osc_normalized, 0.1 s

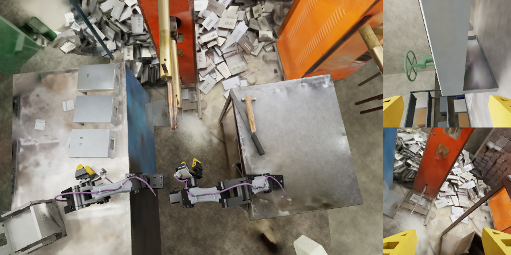R 95 68 73, 93 9 -35, 24 -88 41, 56. L 73 627 39, 93 37 -2, -5 6 -100, 73. Camera 23 -6 1257, 21 5 -98, 0 -100 -5

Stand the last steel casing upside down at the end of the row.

[0.000, 0.000, 0.000, 0.000, 0.000, 0.000, -0.20, -0.031, -0.005, 0.040, -0.002, -0.001, 0.034, -0.59]
